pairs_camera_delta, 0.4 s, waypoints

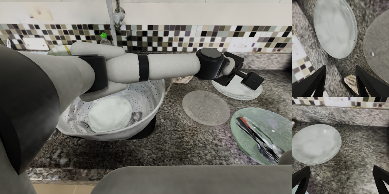R 575 -56 462, -8 -30 95, 100 -7 7, 89. L 309 -80 550, 54 17 83, -55 82 19, 43. Base. Camera 509, 0 -70 -72

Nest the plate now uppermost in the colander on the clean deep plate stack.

R: position x=+0 y=+0 z=+0 rotation rx=+0.0 ry=+0.0 rz=+0.1 | L: position x=+0 y=+1 z=+0 rotation rx=-0.4 ry=+0.0 rz=+0.1 grip=+1 | base forward=+0 left=+0 turn_left=+0.0
